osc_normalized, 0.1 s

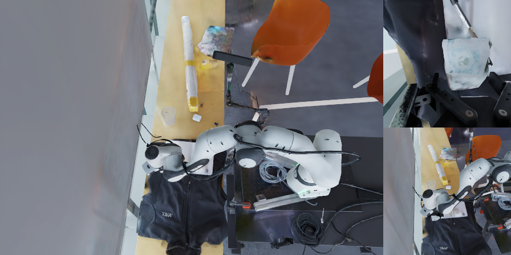R 729 -40 28, -9 -11 -99, -99 12 7, 88. Camera 528 464 1590, 4 -45 -89, -100 -9 0

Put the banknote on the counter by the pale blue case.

[0.002, 0.000, 0.002, 0.000, 0.000, 0.000, -0.90]
